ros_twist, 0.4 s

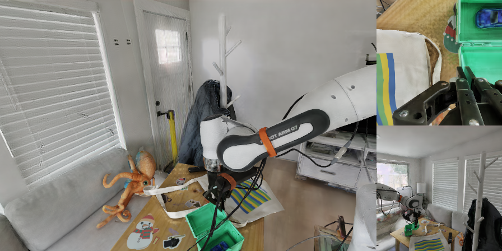R 448 94 99, -11 5 -99, 50 87 -1, 6. Camera 262 575 629, 50 -79 -37, -86 -51 -6

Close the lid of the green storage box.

twist: {linear: {x: -0.026, y: 0.015, z: 0.020}, angular: {x: -0.36, y: -0.62, z: -0.01}}
gripper: {position: 0.000}
